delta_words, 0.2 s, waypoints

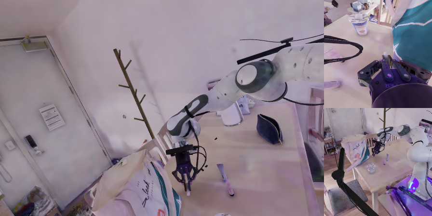R -89 561 649, -15 66 -74, -99 -4 16, 16. Camera 624, -9 23 97, 93 36 0

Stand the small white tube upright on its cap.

R right 17 up 45 away 12 tipaway 12 ccw 4 tipright 4 close 15
